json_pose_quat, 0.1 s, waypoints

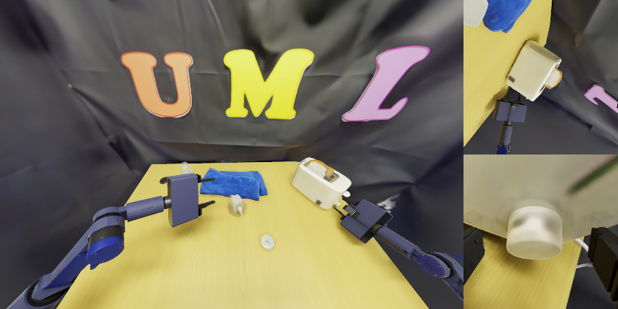R 700 -539 52, 89 8 -44, 40 -59 70, 54. L 653 77 235, 53 -77 -37, 58 0 82, 82. Base. Camera 359 -1 650, 78 0 -63, 0 -100 0
{"right": {"position": [0.700, -0.539, 0.052], "rotation": [0.205, 0.749, 0.402, 0.486], "gripper": 0.054}, "left": {"position": [0.653, 0.077, 0.235], "rotation": [0.561, 0.705, 0.432, 0.030], "gripper": 0.082}, "base": [0.000, 0.000, 0.000]}

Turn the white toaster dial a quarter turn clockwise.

{"right": {"position": [0.702, -0.538, 0.051], "rotation": [0.204, 0.749, 0.402, 0.486], "gripper": 0.052}, "left": {"position": [0.654, 0.077, 0.234], "rotation": [0.556, 0.709, 0.433, 0.030]}, "base": [0.000, 0.000, 0.001]}
